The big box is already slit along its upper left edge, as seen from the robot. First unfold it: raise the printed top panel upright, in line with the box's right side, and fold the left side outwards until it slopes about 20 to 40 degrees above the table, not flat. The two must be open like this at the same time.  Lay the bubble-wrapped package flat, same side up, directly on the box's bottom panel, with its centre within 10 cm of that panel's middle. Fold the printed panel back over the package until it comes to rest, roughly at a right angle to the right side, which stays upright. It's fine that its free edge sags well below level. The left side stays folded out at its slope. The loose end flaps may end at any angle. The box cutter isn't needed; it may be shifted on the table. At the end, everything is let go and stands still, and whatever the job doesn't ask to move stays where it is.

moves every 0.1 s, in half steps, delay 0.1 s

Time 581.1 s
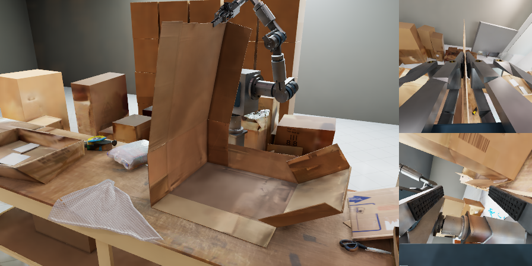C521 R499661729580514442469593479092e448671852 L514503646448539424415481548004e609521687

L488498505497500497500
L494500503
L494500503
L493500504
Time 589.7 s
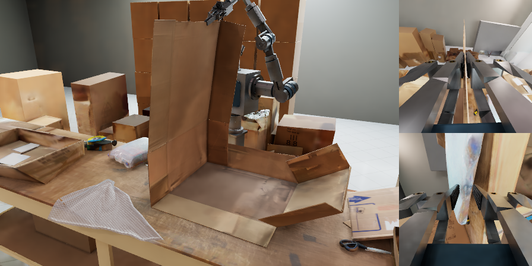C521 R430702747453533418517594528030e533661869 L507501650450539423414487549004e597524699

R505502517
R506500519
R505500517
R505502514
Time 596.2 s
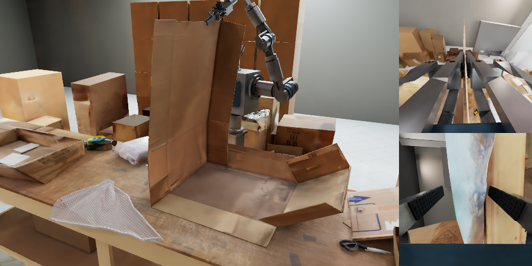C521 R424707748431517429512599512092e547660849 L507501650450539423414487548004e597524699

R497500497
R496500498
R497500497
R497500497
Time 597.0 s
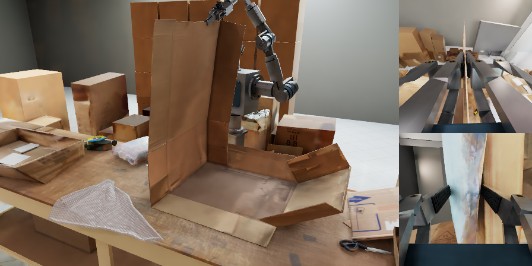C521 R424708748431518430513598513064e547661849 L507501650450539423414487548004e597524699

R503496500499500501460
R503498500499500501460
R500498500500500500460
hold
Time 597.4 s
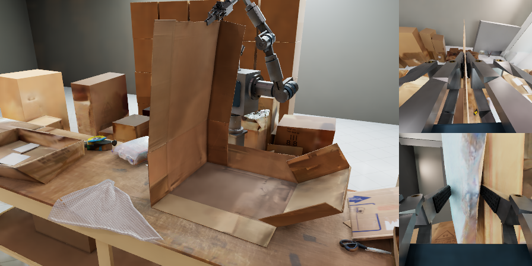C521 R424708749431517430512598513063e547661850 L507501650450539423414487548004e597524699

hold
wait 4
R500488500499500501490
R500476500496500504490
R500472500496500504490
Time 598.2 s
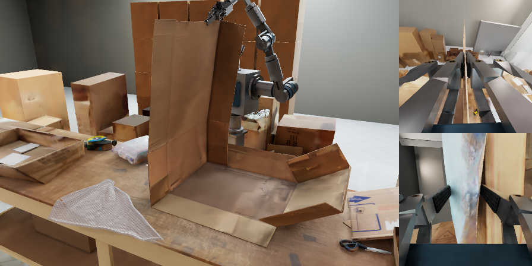C521 R424706749431516429511599512063e547661850 L507501650450539423414487548004e597524699

R500472500497500503490
R500472500496500504490
R500472500496500504490
R500472500497500506490
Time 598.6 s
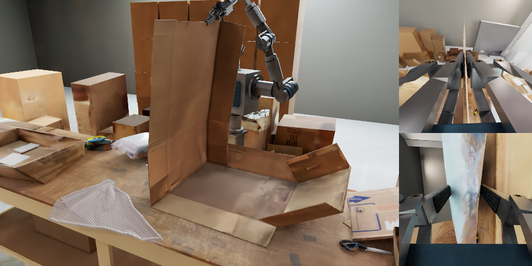C521 R424700748431512429508599509063e548660850 L507501650450539423414487548004e597524699

R500474500
R500472500497500503490
R500472500496500504490
R500486500
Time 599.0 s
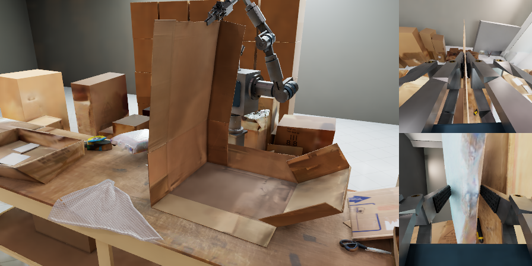C521 R424693748430508429505600506063e548659851 L507501650450539423414487548004e597524699

R501490510500490500490
R503484519500480500490
R505482520501478501490
R503490516501484501490
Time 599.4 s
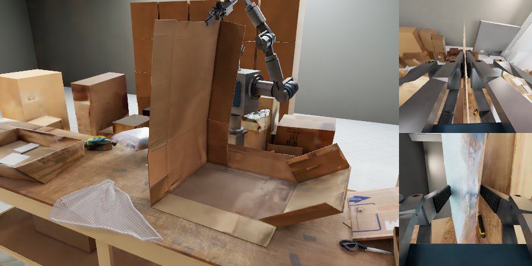C521 R424690751437507423505600505063e542659861 L507501650450539423414487548004e597524699

R503488516501484501490e462494550
R503484519500480500490e452490560
R505484520503480503490
R503488516501486501490
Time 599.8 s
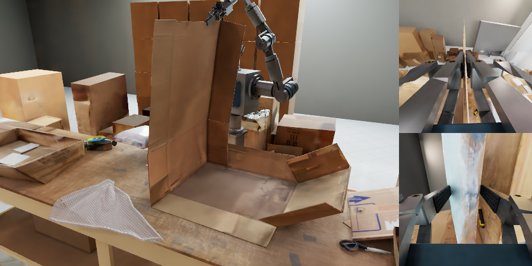C521 R425687754448507415504600505063e532657875 L507501650450539423414487548004e597524699

R503488516501484501490
R505484520500480500490
R503484521501478501490
R503488516501484501490e465490524
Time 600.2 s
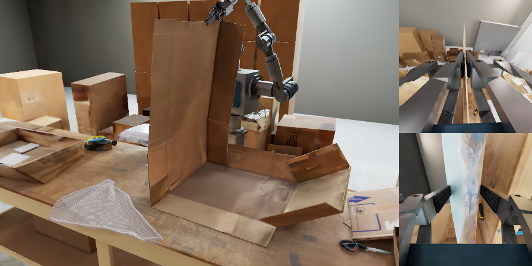C521 R426684758460507409503600506063e521654886 L507501650450539423414487548004e597524699

R503488516500484500490e472492517
R502484520500480500490
R503484521501480501490
R503488516501484501490
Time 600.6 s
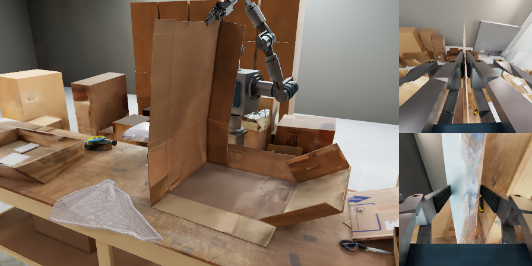C521 R427680762473507404502600506063e511651892 L507501650450539423414487548004e597524699

R503488516500484500490
R503484519500480500490e460496509
R505482520500478500490e454500506
R501488513500486503490
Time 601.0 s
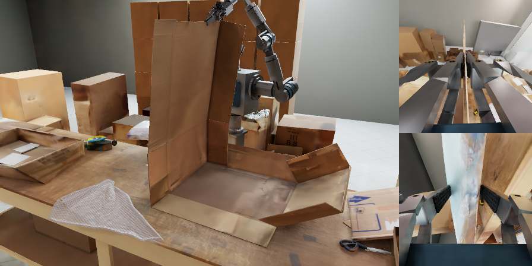C521 R428677766487507401502600507062e502648896 L507501650450539423414487548004e597524699

R502488511501484501490
R505484517500476500490
R505484517499478501490e451506496
R506482516500474500490e445512490
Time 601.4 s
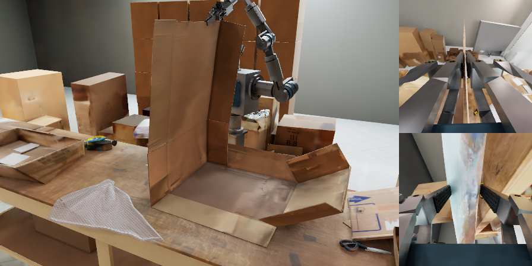C521 R429674770504507400500600507062e489646898 L507501650450539423414487548004e597524699

R508482517500468500490
R502488511500480503490
R504490510500480500490
R511486512500468500490
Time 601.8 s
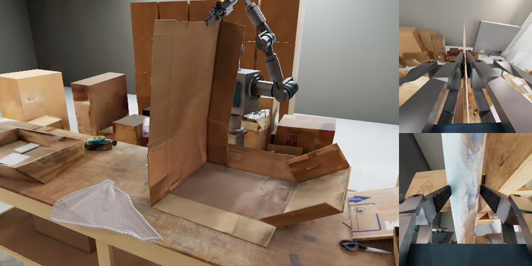C521 R431672773521507402499600507062e478647896 L507501650450539423414487548004e597524699

R509484510500464503490e418520463
R510484508499466501490e425528452
R511488503499468501490
R511494503500470500490
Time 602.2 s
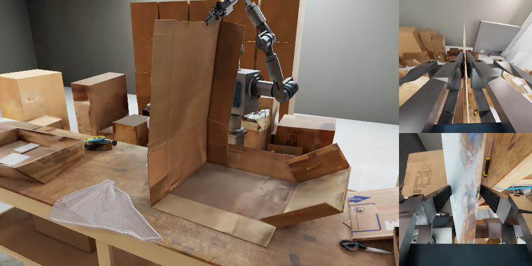C521 R435670775548507412498600506062e461651888 L507501650450539423414486548004e597524699

R506494500500480500490
R504492499499480501490
R506494500499478501490
R504494499500480500490
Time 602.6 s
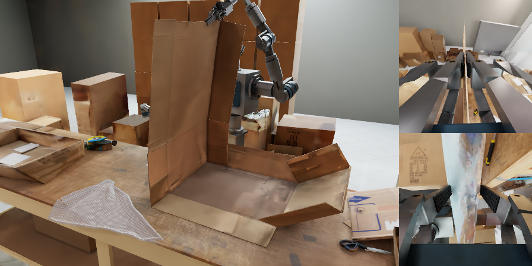C521 R436669775561507421497600506062e451654880 L507501650450539423414486548004e597524699

R503496497500488500490
R503494497499488501490
R506496500500484500490
R504496499500486500490
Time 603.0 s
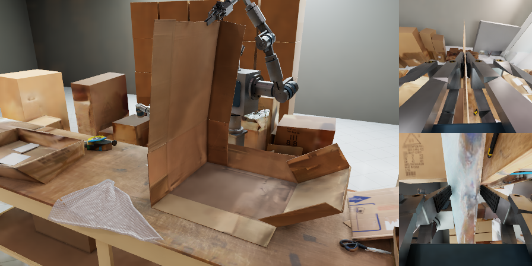C521 R437668776570508429495600506062e444656872 L507501650450539423414486548004e597524699

R503496500497486500490
R503496500497488500490
R503496497500490500490
R503498500500490500490
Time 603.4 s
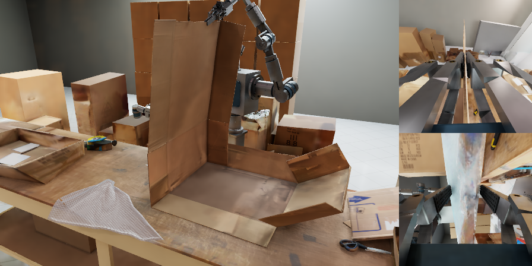C521 R438668776577507436495600505062e439658865 L507501650450539423414486548004e597524699

R503498500500490500490
R503496497500490500490
R503496497499490501490
R503496500499490501490
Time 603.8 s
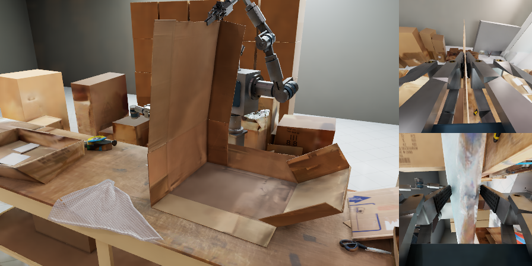C521 R439667776582507444494600504062e436658858 L507502650450539423414486548004e597524699

R503498500500492500490
R501498499500492500490
R501498499500490500490
R504496499499490499490
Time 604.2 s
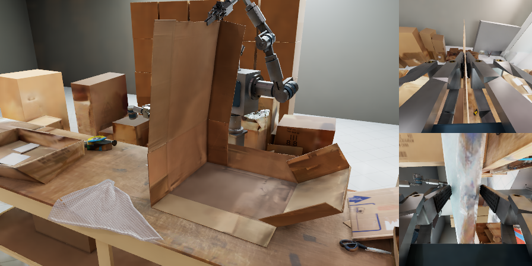C521 R440667776586508450494600504062e433658853 L507502650450539423414486548004e597524699

R504496499499492499490
hold
hold
hold
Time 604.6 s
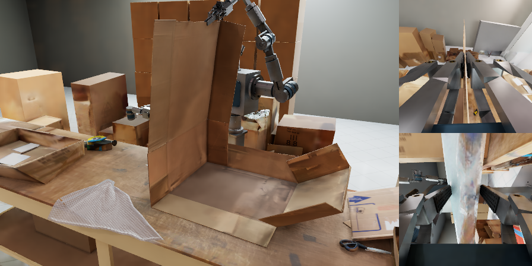C521 R441667776588507453494600504062e432659850 L507502650450539423414486548004e597524699

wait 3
R510500496500498500490
R522500491500496500490
R525500489500496500490
R525502489500496500490
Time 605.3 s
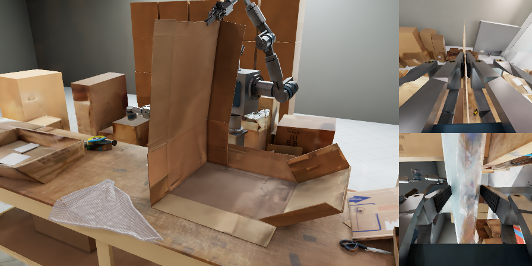C521 R443666775589507454494600503062e432659850 L507502650450539423414486548004e597524699

R525500489500496500490
R526500490500494500490
R526500490
R522500488500496500490
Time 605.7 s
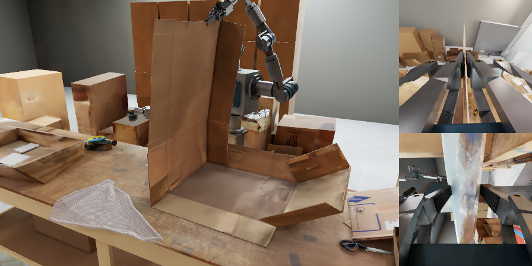C521 R450666772590507458494600503062e434661849 L507502650450539423414486548004e597524699

R522502488
R525502489
R523500487
R523500487
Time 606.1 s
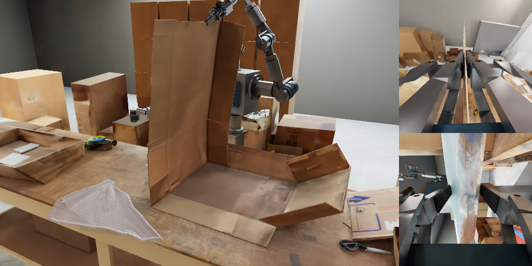C521 R454666770591507459494600503062e436663849 L507502650450539423414486548004e597524699

R525500486
R525500486
R523500487
R520500490
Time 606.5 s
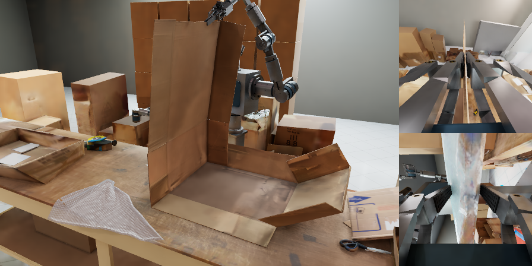C521 R459666767591507459494600503062e438664850 L507502650450539423414486548004e597524699

R522500488
R523500487
R523500487
R523500487
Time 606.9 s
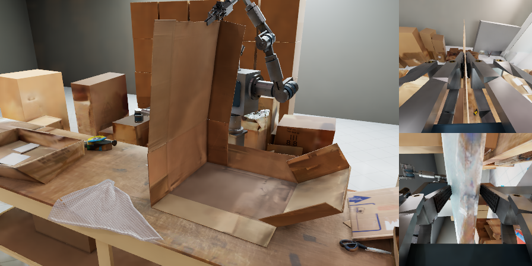C521 R464666765591507459494600503062e440666851 L507502650450539423414486548004e597524699

R525500486
R525500486
R523500487
R522500488
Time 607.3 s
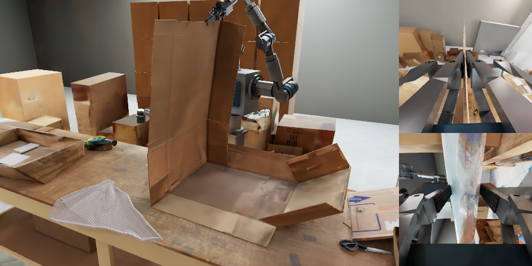C521 R469666762591507459494600503062e443667851 L507502650450539423414486548004e597524699

R522500488
R523500487
R523500487
R523500487
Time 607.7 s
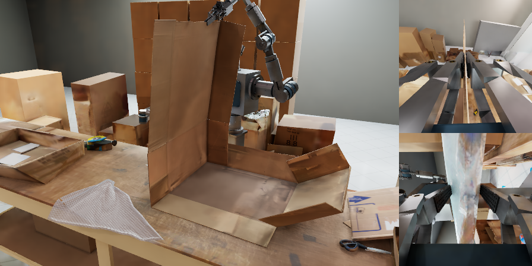C521 R474666759591507459494600503062e445669851 L507502650450539423414486548004e597524699

R525500486
R525500486
R523500487
R522500488
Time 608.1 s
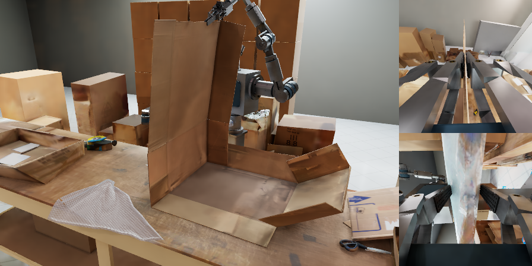C521 R480666756591507459493600503062e447670851 L507502650450539423414486548004e597524699

R522500488
R523500487
R525500486
R523500487
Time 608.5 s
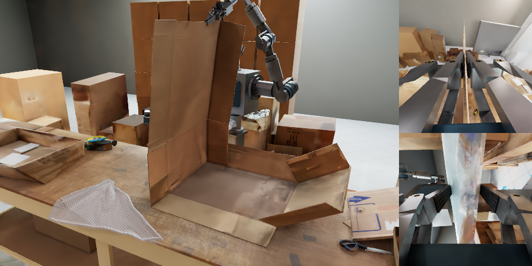C521 R485666753591507459493600503061e449672851 L507502650450539423414486548004e597524699

R523500487
R525500486
R525500486
R522500488
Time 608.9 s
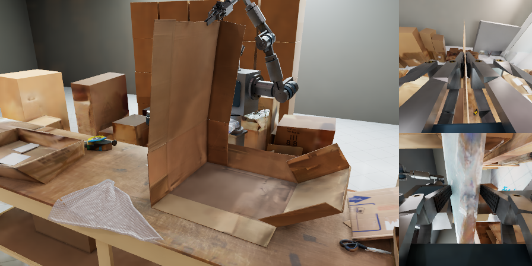C521 R490666750591507459493600503061e451673850 L507502650450539423414486548004e597524699

R522500488
R523500487
R525500486
R523500487
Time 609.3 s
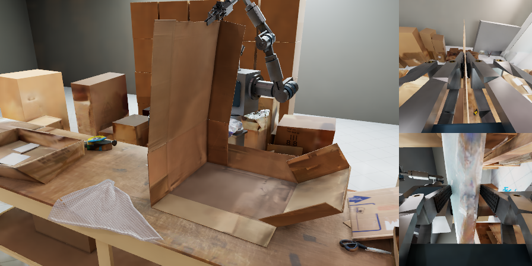C521 R495667748591507459493600503061e452674849 L507502650450539423414486548004e597524699

R523500487
R525500486
R525500486
R522500488
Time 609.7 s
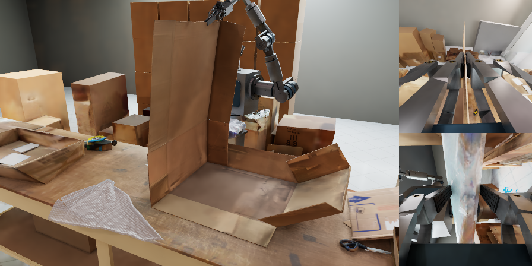C521 R501667745591507459493600503061e455676847 L507502650450539423414486548004e597524699

R522500488
R523500487
R523500487
R525500486
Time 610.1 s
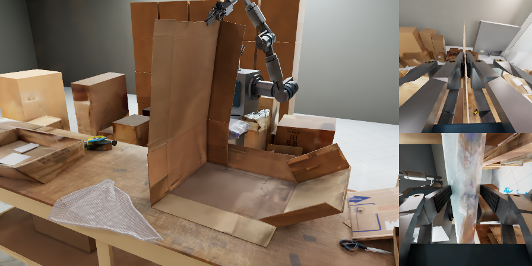C521 R505667742591507459493600503061e457677846 L507502650450539423414486548004e597524699

R525500486e518510487
R523498487
R523498487
R522500488
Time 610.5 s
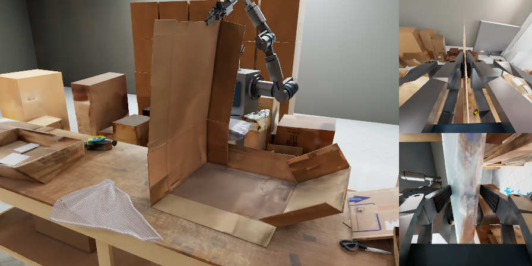C521 R511667739591507459493600503061e460679844 L507502650451539423414486548004e597524699

R523500487
R525500486
R523500487
R523500487
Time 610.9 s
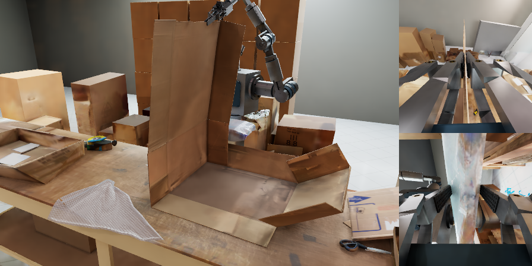C521 R515667737591507459493600503061e462680842 L507502650451539423414486548004e597524699

R525500486
R525498486
R525498486
R521500487
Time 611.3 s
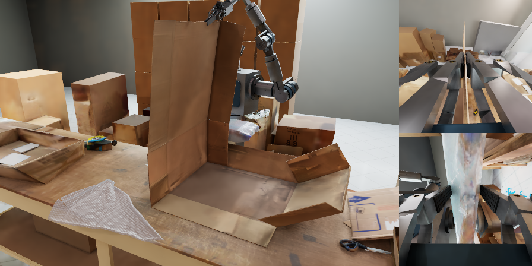C521 R520667734591507459493600503061e464681840 L507502650451539423414486548004e597524699

R521500487
R523500487
R525500489
R525498486
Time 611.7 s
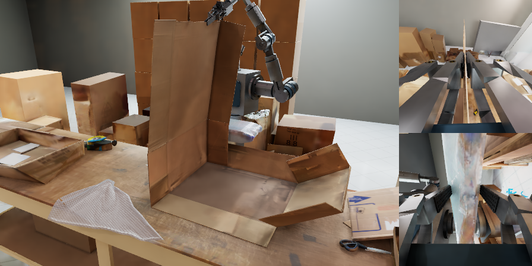C521 R525667731591507459493600503061e466682838 L507502650451539423414486548004e597524699

R525498486
R523500487
R523500487
R522498488
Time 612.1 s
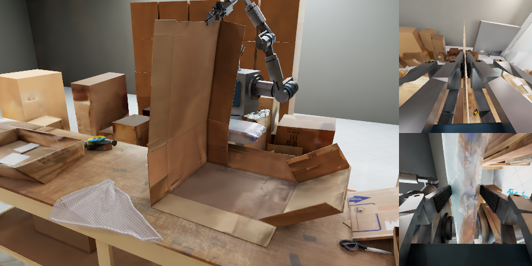C521 R531667728591507459493600503061e468683836 L507502650451539423414486548004e597524699

R523498487
R525500486
R523500487
R523500487
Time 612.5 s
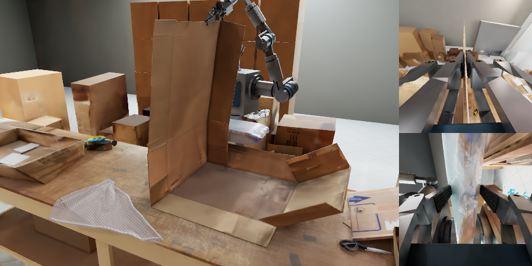C521 R535667726591507459494600503061e471684834 L507502650451539423414486548004e597524699

R525500486
R525498486
R525498486
R521498487
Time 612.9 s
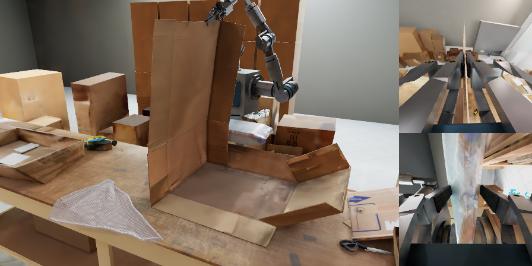C521 R541667723591507459494600503061e473685832 L507502650451539423414486548004e597524699

R522500488
R523500487e522504486
R523498487e523504484
R525498486
